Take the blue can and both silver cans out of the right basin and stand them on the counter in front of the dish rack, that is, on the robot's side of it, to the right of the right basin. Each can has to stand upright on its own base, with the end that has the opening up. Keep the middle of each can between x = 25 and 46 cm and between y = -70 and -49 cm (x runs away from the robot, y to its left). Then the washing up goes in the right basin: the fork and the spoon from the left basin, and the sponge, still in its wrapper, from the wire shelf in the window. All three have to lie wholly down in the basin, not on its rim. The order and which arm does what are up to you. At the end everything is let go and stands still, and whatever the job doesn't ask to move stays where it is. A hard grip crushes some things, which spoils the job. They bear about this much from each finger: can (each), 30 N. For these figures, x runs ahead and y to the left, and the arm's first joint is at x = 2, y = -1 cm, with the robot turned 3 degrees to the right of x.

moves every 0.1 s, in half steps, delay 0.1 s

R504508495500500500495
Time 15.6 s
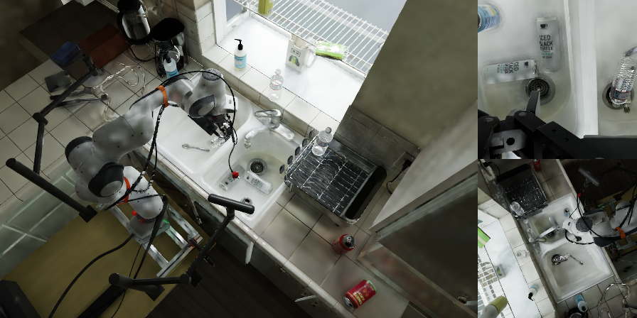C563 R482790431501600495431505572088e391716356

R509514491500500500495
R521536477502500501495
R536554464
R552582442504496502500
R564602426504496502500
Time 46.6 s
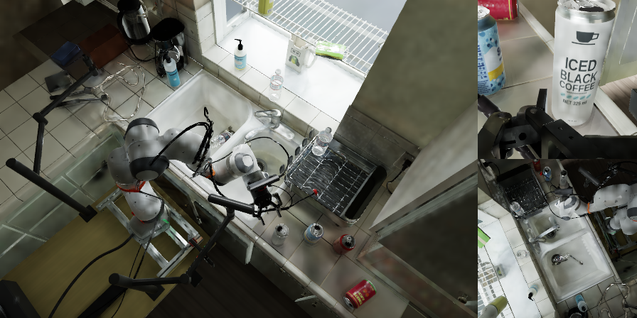C563 R539821338538534414409496458075e427720373

R477526488528472510500
R479528528525476509500
R480532559522476505500
R481538597520478505500
R478542622521480503500
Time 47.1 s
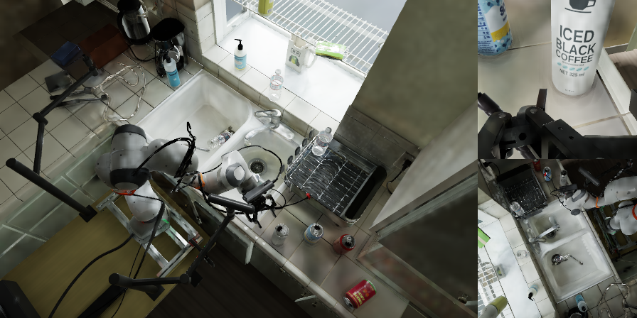C563 R535828340548555432418500443075e416717364

R477548645521482503500
R471552658523486502500
R467568652527486503500
R463584641532486506500
R460606623537482510500
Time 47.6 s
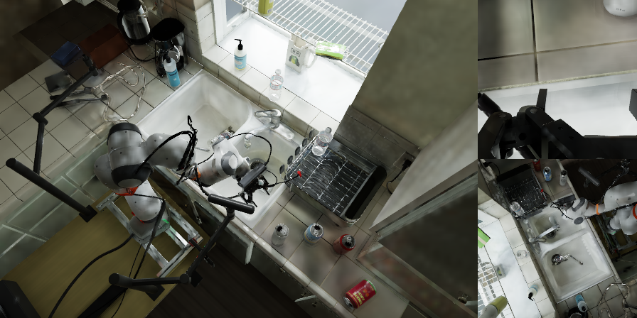C563 R530837369555567449428507431075e415716366

R458624608542480514500
R463626608539478515500
R467622608535480516500
R481610606528484515500
R496598606522488514500
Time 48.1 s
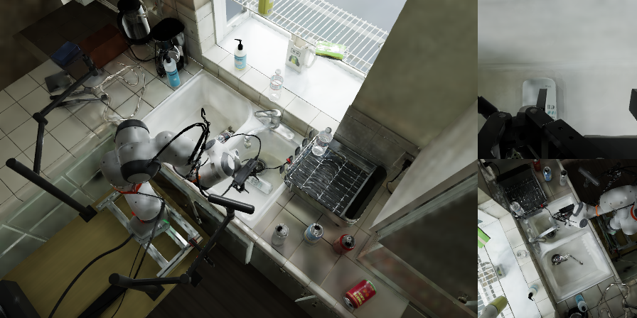C563 R521855394554582479439521424075e421718371

R517586600516490509500
R529582592510494507500
R538576572505496504500
R541572556
R536560536
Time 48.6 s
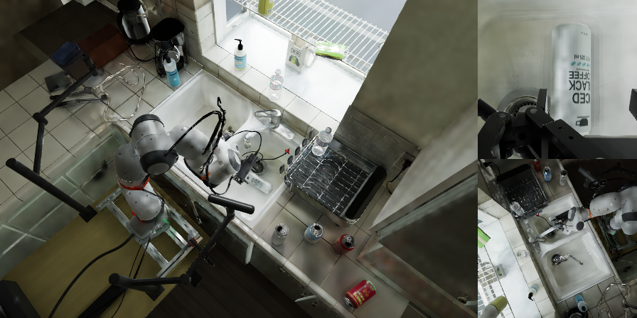C563 R521865411550586491443525422075e432723380

R531550523502502501500
R521540512
R515530505
R512526499
R508524497
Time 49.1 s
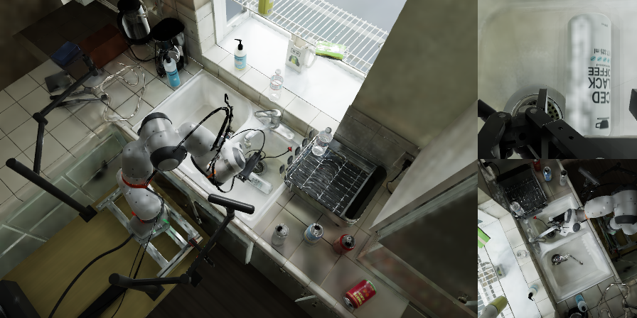C563 R524870415549587493443525421075e438727384

R508524497
R507524494
R508522497
R508518497
R505510498
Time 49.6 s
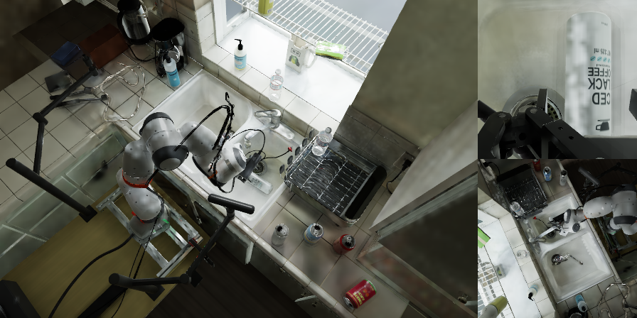C563 R525872415549587492443525422075e439728385

R503502499
hold
R497494501
R497494501
R496494498
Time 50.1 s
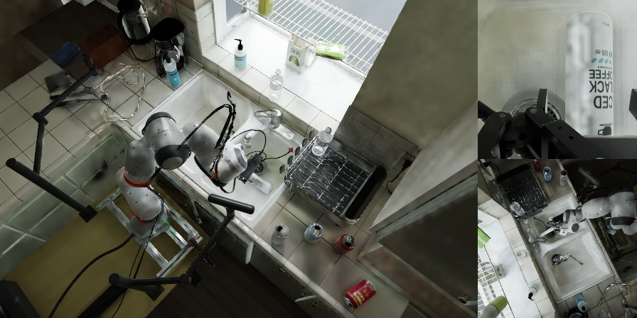C563 R526873415549587492442525422075e440729386

R496494498
R496494498
R496494498
R496494498
R496494498
R499502497
R502510495
R508534493
R515556491
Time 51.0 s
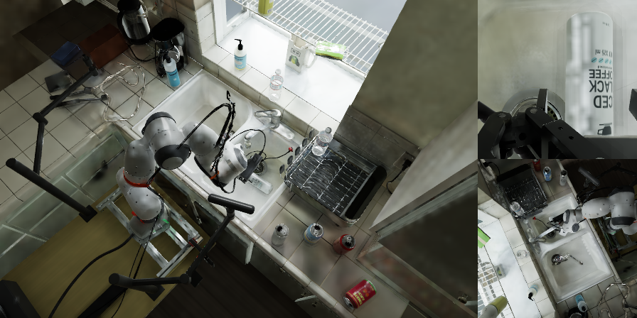C563 R525873415550586492443525422075e441729387

R524578491
R534596493
R536598498
R532594506
R525576509
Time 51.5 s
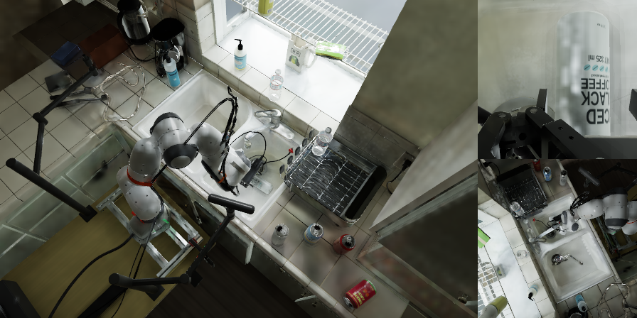C563 R528882412551586491443526422075e447734390

R519558511
R513540510
R509528509
R507522508
R506520507
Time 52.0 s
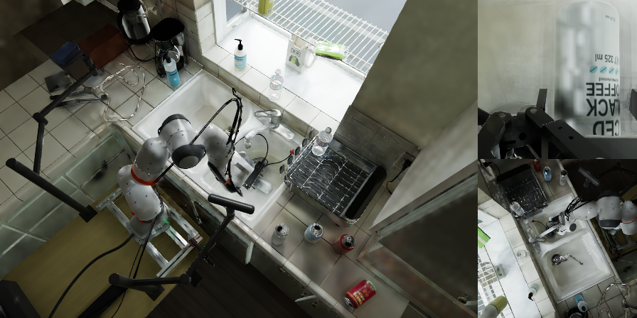C563 R530889412550586491443525422075e452740392

R504520506
R504520506
R502520505
R503516503
R501510503
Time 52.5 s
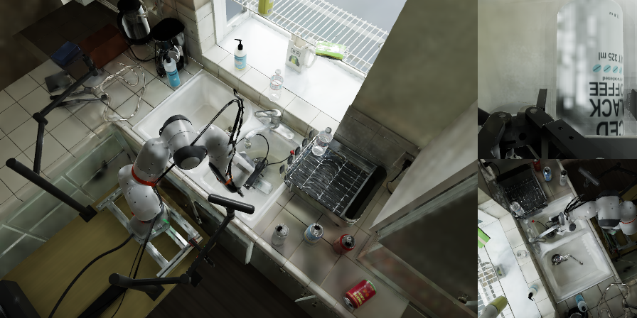C563 R531890413549587492442525422075e453741391

R501504503
hold
R500496500
R498494499
R498496499
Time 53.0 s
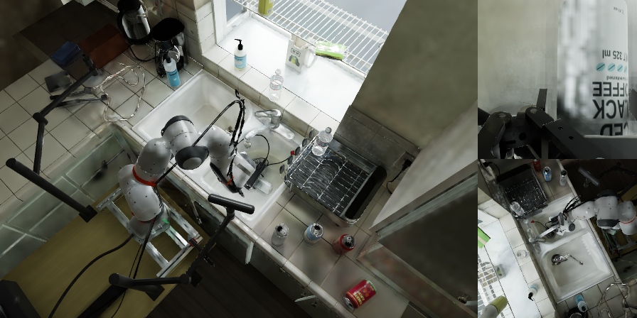C563 R531892413549587492442525422075e454742392

R498496499
R498496499
R498496499
R498496499
R498496499
R498496499500502500483
R498496499500502500483
R498496499500502500484
R498494499
R498488499
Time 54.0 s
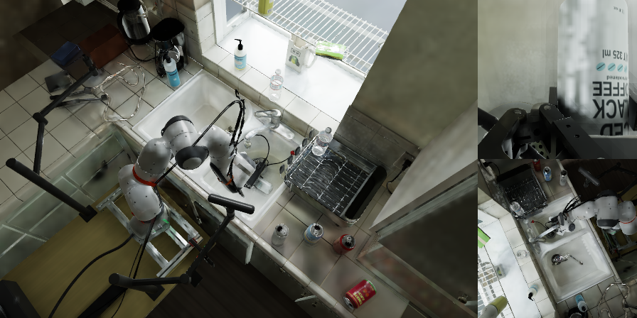C563 R531892413549587492442525422058e454742392

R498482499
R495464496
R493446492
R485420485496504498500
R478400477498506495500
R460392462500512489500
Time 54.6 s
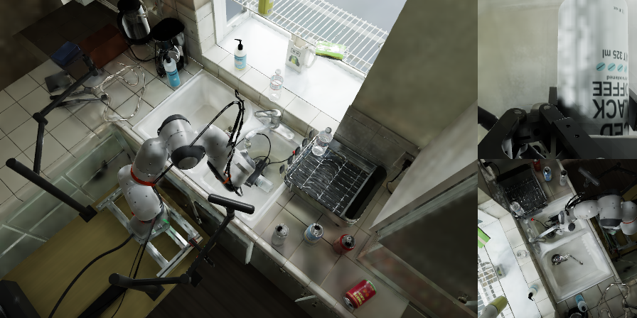C563 R532886414549587492441527424059e452739391

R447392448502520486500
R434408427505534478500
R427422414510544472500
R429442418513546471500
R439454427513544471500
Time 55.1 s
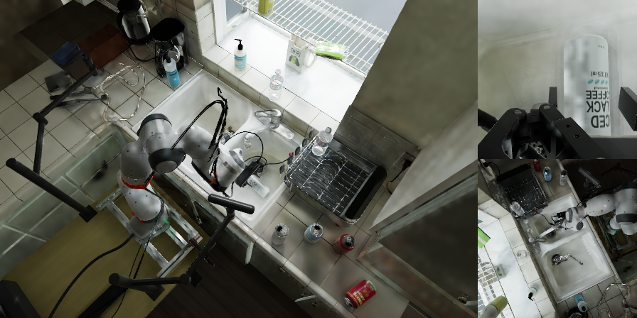C563 R524869404556582488431537438059e436725382

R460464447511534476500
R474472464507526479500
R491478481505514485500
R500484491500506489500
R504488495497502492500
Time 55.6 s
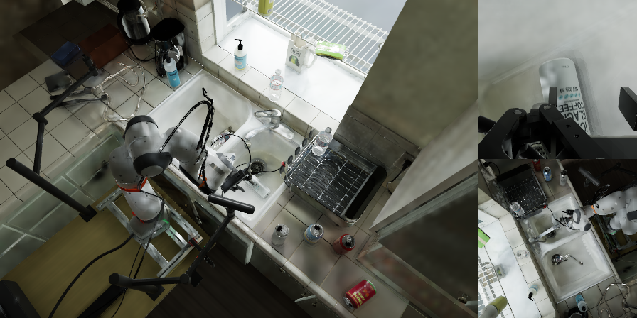C563 R516865396561577482425549455059e427720376

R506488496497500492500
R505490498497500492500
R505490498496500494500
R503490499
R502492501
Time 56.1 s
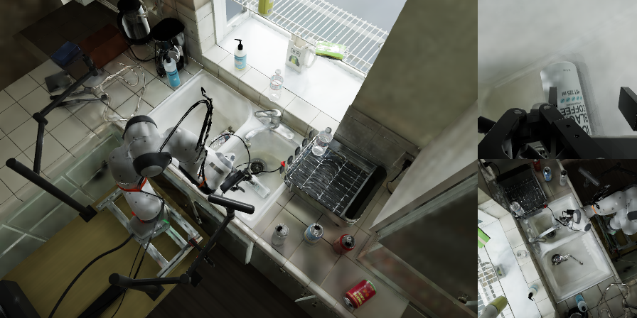C563 R517864395563576481426550455059e427720376

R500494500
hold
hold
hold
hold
